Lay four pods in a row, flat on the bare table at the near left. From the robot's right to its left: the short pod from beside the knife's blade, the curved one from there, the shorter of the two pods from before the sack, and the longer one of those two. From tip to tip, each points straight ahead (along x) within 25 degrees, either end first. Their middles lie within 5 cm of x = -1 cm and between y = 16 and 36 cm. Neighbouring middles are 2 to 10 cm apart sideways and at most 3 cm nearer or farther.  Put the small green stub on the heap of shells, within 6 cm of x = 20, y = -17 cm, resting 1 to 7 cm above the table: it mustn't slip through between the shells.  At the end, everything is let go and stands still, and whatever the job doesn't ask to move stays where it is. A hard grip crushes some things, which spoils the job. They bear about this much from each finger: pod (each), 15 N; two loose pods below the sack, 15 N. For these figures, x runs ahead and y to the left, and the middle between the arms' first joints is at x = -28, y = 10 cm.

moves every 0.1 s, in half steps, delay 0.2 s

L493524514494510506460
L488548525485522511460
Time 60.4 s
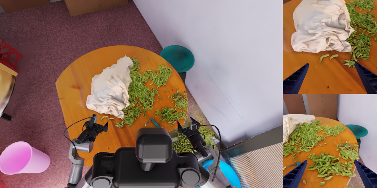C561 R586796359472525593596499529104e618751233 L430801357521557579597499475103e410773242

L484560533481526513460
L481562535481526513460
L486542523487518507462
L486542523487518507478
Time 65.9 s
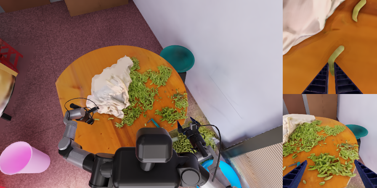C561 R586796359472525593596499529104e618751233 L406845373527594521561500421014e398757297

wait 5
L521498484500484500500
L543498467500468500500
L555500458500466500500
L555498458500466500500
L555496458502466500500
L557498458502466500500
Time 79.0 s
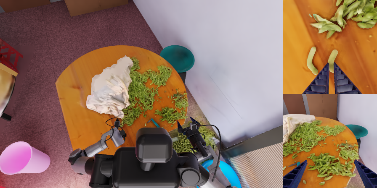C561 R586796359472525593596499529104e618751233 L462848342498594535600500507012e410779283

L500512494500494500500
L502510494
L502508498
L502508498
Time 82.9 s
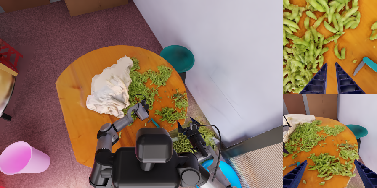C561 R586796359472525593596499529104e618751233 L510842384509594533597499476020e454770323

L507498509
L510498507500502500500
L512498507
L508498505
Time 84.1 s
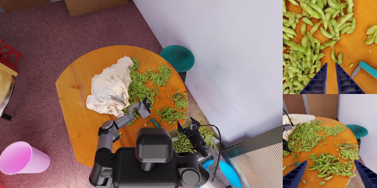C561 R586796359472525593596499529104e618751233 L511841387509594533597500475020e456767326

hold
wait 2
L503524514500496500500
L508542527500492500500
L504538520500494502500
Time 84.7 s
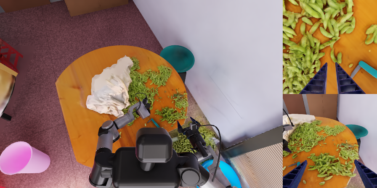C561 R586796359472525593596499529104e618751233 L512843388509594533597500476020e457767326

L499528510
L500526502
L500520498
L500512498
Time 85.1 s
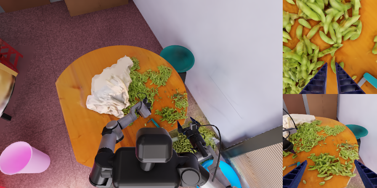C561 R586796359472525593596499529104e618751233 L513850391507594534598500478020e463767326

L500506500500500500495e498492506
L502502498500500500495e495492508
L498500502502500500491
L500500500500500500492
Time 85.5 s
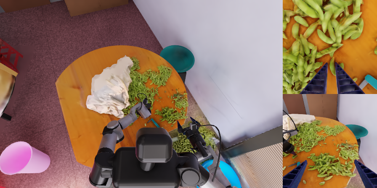C561 R586796359472525593596499529104e618751233 L513851390507594533598500479016e463766326

L500500500500500500495
hold
hold
hold
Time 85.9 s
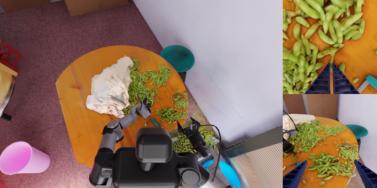C561 R586796359472525593596499529104e618751233 L513851391507594534598500479007e463766326

hold
L500492500
L500484500
L500470502
L502458502
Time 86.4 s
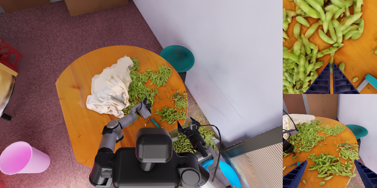C561 R586796359472525593596499529104e618751233 L513850390507594534598500479007e462766326

L504470502
L504490502
hold
hold
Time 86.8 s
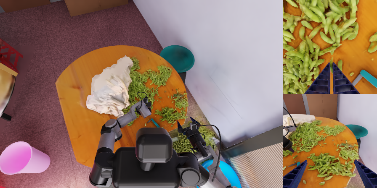C561 R586796359472525593596499529104e618751233 L513845390507594534598500479007e460765327

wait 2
L482498479500502500500
L461498455
L454500440500504500500
L460500439500506500500
L460500443500506500500
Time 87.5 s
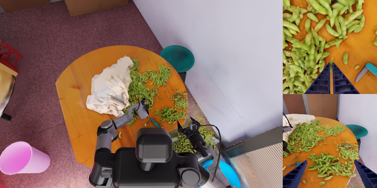C561 R586796359472525593596499529104e618751233 L507844385507594534598500479007e452767326

L458498443
L456498443500506500500
L458500443500506500500
L458500443500504500500
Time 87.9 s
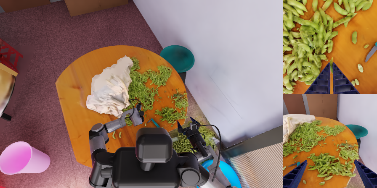C561 R586796359472525593596499529104e618751233 L497844373508594534597500475007e436770320

L458498441498504500500
L456498443498506500500
L456500443
L456502441500504500500e447504452
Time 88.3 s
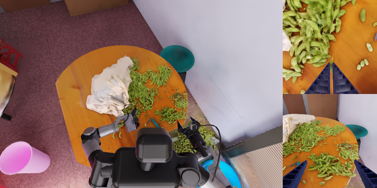C561 R586796359472525593596499529104e618751233 L487843362509594533596500472007e423770314

L460502443e451504452
L478500466
L484506475500502500500
L480512474
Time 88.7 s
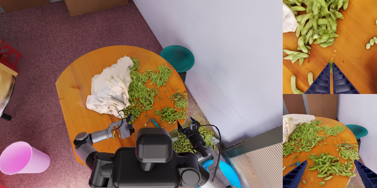C561 R586796359472525593596499529104e618751233 L480844352510594533596500471007e415770307

L476518470
L484514475500502498500
L491508483
L497512490
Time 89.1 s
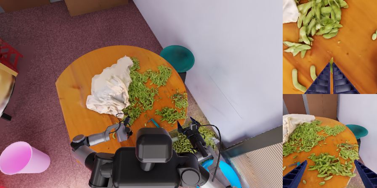C561 R586796359472525593596499529104e618751233 L476846347510594533595500470007e411770302

L500514496
L498516494
L500514496
L500514494498502500500
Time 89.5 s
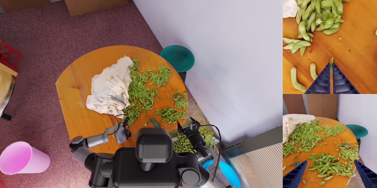C561 R586796359472525593596499529104e618751233 L475848346511594533595500469007e409770300

L500512496
L500508496
L500508496
L502510496
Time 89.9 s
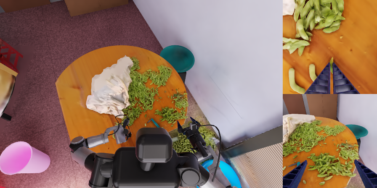C561 R586796359472525593596499529104e618751233 L474850346511594533595500469007e409770300

L502506496500500500514
L502502498500502500514
L502500498500502500508
hold
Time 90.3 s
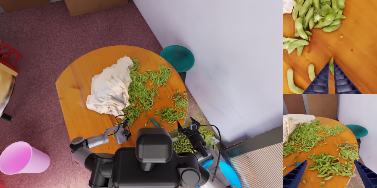C561 R586796359472525593596499529104e618751233 L474851346511594533595500469019e410770300

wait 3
L500486500
L500472500
L518456521
L539448539502498500500
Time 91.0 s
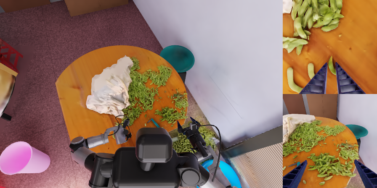C561 R586796359472525593596499529104e618751233 L475849345511594532595500468020e410770301

L554464552
L554486550500498500500
L552494550
L535496537
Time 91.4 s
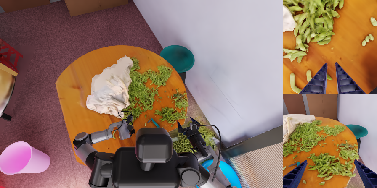C561 R586796359472525593596499529104e618751233 L483842352511594533595500469020e416770308

L533498537500496500500e545512519
L543500543e556512522
L554498552
L533500537
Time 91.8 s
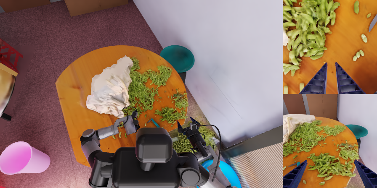C561 R586796359472525593596499529104e618751233 L494841361511594532595500470020e428772314

L535500537
L545500543500498500500
L553498548
L536500535
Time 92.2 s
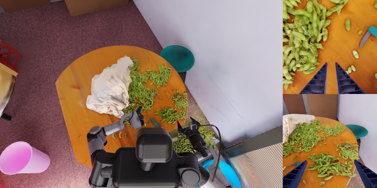C561 R586796359472525593596499529104e618751233 L503841370510594533596500470020e438772319

L530500530500496500500
L528500528
L526498524
L519500519
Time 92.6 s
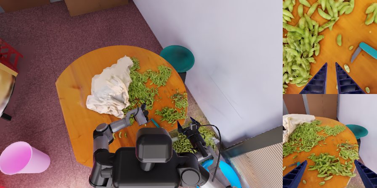C561 R586796359472525593596499529104e618751233 L509842376510594533596500472020e447771323

L517500515
L513498513
L511498511
L509500509
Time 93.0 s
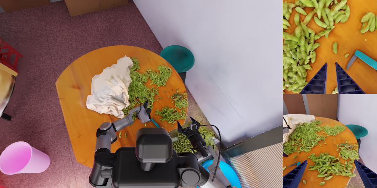C561 R586796359472525593596499529104e618751233 L513841380509594533596500472020e452769324

L510500507
L510500507
L510498507
L508498507e507484511
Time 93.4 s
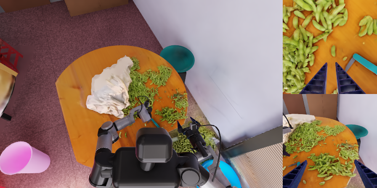C561 R586796359472525593596499529104e618751233 L515842381509594533596500472020e455768325

L506500504e503486510
L498500504
hold
hold
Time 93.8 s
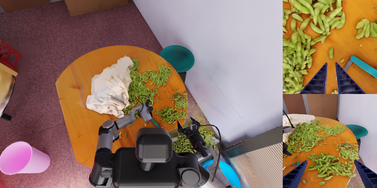C561 R586796359472525593596499529104e618751233 L516841382510594533596500472020e457766326

hold
L503524514
L506544525
L503538518
L499526508
L500524502
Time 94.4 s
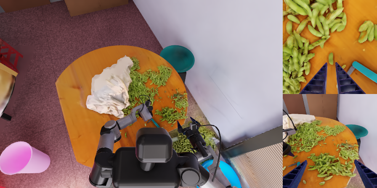C561 R586796359472525593596499529104e618751233 L517847385510594533596500472020e460767326

L500520498
L498514498
L502506498500498500495e504490506
L500504498500498500495e502490506
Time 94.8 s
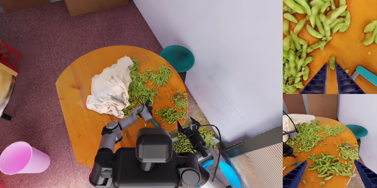C561 R586796359472525593596499529104e618751233 L517850386510594533596500472020e462767325

L498500504502500502491
L498500502500500502493
hold
hold
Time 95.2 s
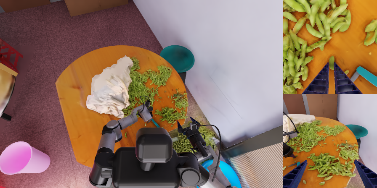C561 R586796359472525593596499529104e618751233 L517851386509594533596500473009e462766326

hold
hold
L500494500
L500486498
L502470500
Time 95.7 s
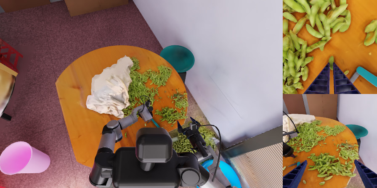C561 R586796359472525593596499529104e618751233 L517851385509594533596501473009e462766326

L500458502
L502470504
L502490502
hold
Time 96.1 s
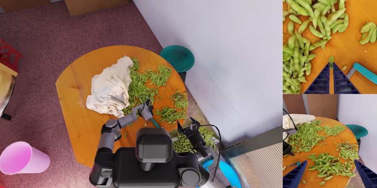C561 R586796359472525593596499529104e618751233 L517845385509594533596501473009e460764327

hold
L482498475500496500500
L466498451500492500500
L475502458
L479500456500496498500
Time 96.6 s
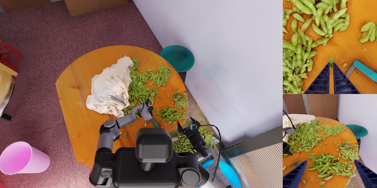C561 R586796359472525593596499529104e618751233 L513844381507594534597501477009e455765327

L466498447500492500500
L459502437500492500500
L479500460
L477500458498496500500
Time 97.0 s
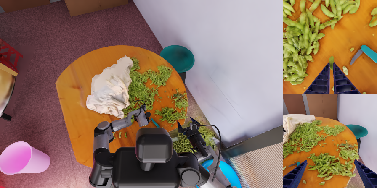C561 R586796359472525593596499529104e618751233 L507844371506594534599500483009e445769324

L466498447500492500500
L459500437500490500500
L477500458
L477500458500496500500
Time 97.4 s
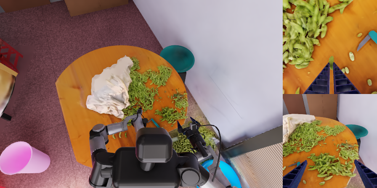C561 R586796359472525593596499529104e618751233 L500843362504594535599500489009e437771320

L464500447500492502500
L459502435498492502500
L477500460
L480508466500496500500
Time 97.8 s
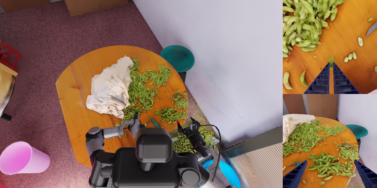C561 R586796359472525593596499529104e618751233 L495843353502594535600500493009e432773316

L476514466500494500500
L477518462498496500500
L482512471500496500500
L489508481
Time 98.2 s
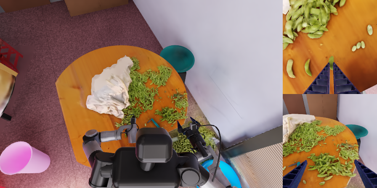C561 R586796359472525593596499529104e618751233 L490845346501594535600500498009e427774312

L495512490
L494516494500498500500
L494518494
L496516494e498494504
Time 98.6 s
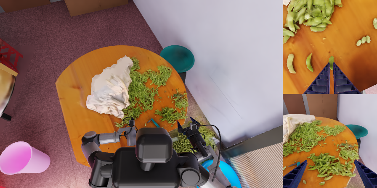C561 R586796359472525593596499529104e618751233 L488847343500594535600500499009e425775310

L496514496e500494506
L496510498500498500500
L498510500
L498510498
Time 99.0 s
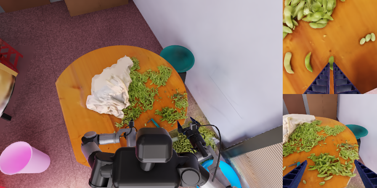C561 R586796359472525593596499529104e618751233 L488849342500594535600500500009e425775310

L500510498
L500506498500500500512
L502502498500500500512
L502500498498502500507
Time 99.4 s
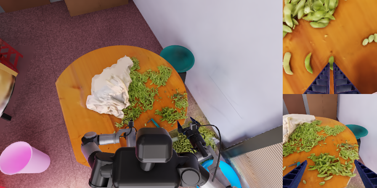C561 R586796359472525593596499529104e618751233 L487851342500594535600500501013e425775309

hold
hold
hold
hold
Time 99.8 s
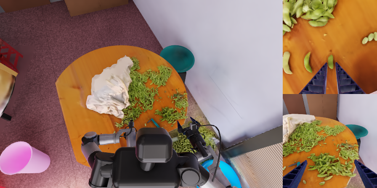C561 R586796359472525593596499529104e618751232 L488851342500594534600500500020e425775309

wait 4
R496516502490512503460 L500486500
R490534501479522506460 L500472500
R482530503479524508460 L486454495502500500540
R484528505481522509460 L471442490502500500540
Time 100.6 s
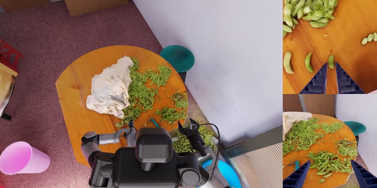C561 R586800359480532593598503520070e614756232 L487848342500594534600500500020e423774310

R486516505487516507463 L475454492500500500540
R488516503490514505480 L467462491500500500540
R488520503488516505494 L449462484500500500539
R486522503485516507500 L443460482500500500523e441450488
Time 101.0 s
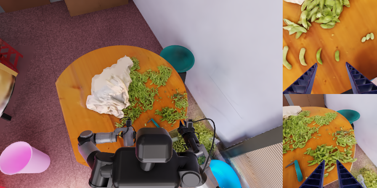C561 R584806359491542590599508506022e606768233 L481839341500594534600500501081e418769310

R490510503492510505500 L469476488500500500508e466462499
R488516503488514505500 L494490498
R488532503479522506500 L502500494
R479532506479524508500 L500502496
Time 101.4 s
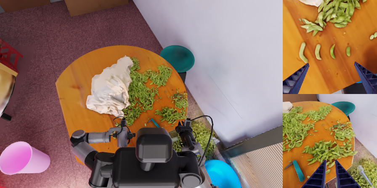C561 R583811359500551586599511493021e599777238 L474834339499594535600501501103e411763309

R480534504479526508500
R480536504477526510500 Le497486510
R480538504477526510500 Le497482512
R484536505477526508500
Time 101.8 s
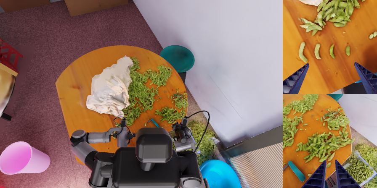C561 R580818359512565575595514472021e589788250 L474834338499594534600500501103e411763309

R480538504475524508500e482520581
R482536505477526508500e492512582
R486536505477526506500
R484538503475526508500
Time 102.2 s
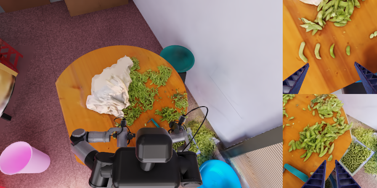C561 R577826360521578559586513451021e582793265 L474834338499594534600501501103e410761310

R484538505475526508500e485500573 Le497484510
R492522505488514503500e511494547 Le497482512
R494518504490510501500
R490524499486516505500
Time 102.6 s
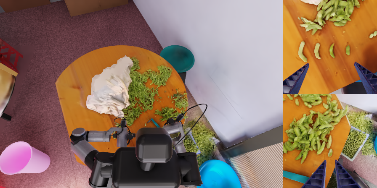C561 R575833360525587543577509437021e578794277 L474834338499594534600500501103e410760311

R490522501486516505500e499492546
R498512502492510503500e518490531
R500510502492506501500
R496512502492508501500
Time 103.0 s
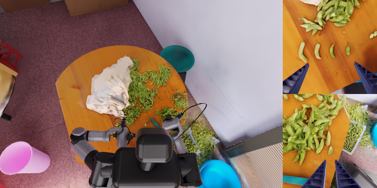C561 R573837360526591533570505429021e578793284 L474834338499594534600501501103e410759312

R494512502492508501500 Le499486508
R496510500494508502500e520488524 Le499486508
R498508502494508502500e552476532
R502508502494506500500
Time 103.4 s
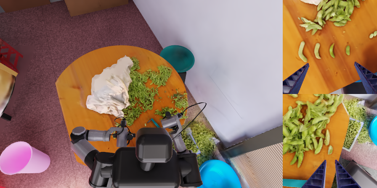C561 R572840360526593527566503425021e579792288 L474834338499594534600500501103e410758313

R502506502494504500500e520484524
R496506498496504502500
hold
hold
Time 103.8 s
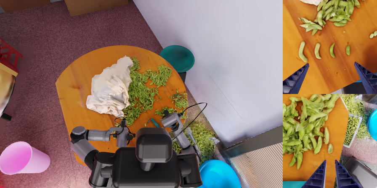C561 R571841360526594522562501422021e586788294 L474834338499594534600501501103e410758313

hold
hold
R511526511500516500500
R523546520500530500500
R517536513498522500500
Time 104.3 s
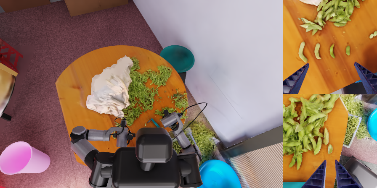C561 R572843361528594520558501419021e586788295 L474834338499594534600501501103e411758313

R506524504500508500500
R500522502e512496501
R500520498e516494503
R504512500
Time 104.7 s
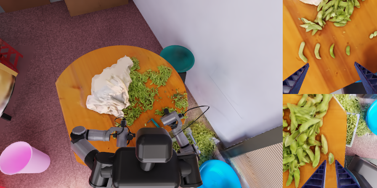C561 R574850363529594518550501413021e584788296 L474834338499594534600501501103e411758313

R498504502500498500495
R500502500500500500495
R500502500500500500491
R500502500500500500492
